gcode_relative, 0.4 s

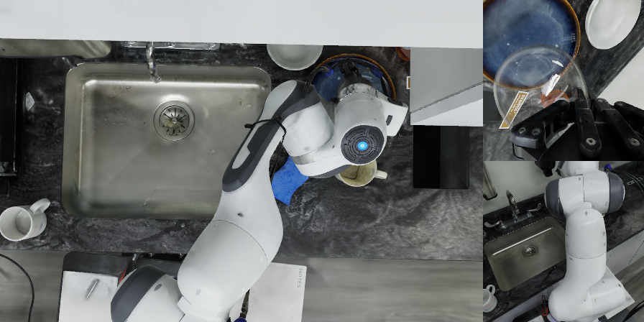R 680 -369 341, 52 -9 -85, 73 56 39, 8. Camera 415 -148 1509, 4 0 -100, 11 -99 0

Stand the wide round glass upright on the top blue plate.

G91 G1 X0.1 Y5.4 Z-55.9 A1.4 B1.8 C3.1 S0.0
